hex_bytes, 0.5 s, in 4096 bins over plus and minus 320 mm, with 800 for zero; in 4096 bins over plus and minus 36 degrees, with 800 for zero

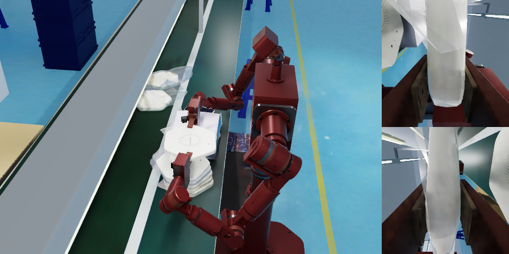R -3 1072 1554, -18 0 -98, -1 100 0, 20. L -7 1071 1351, 27 0 96, 0 -100 0, 20. Camera 1300, 0 56 83, 100 0 0

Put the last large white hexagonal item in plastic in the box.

8038097FF800800800FFF8008008008008008005F4
